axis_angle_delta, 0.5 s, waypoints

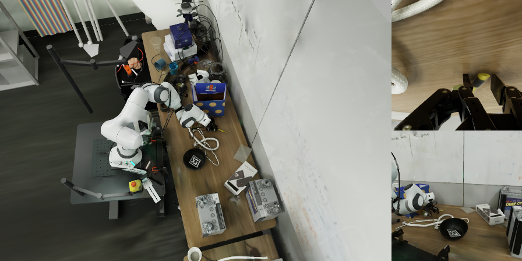R 611 253 15, 60 -11 -79, 18 98 0, 29. Camera 378 -762 1980, 3 46 -89, 100 -8 0

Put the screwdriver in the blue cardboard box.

position: 0.3 0.0 0.1; rotation: -0.39 -0.57 0.73 0.8; gripper: 0.0
